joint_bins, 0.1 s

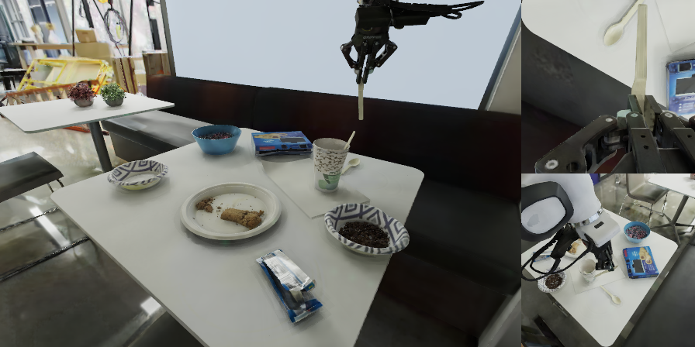R joints 27 9 -52 -136 -13 155 44, 501 -256 268, 12 -28 -95, 84 54 -6, 12. Camera 268 471 345, 55 -70 -45, -79 -62 0

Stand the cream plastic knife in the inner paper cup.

132 121 127 126 106 124 153 0
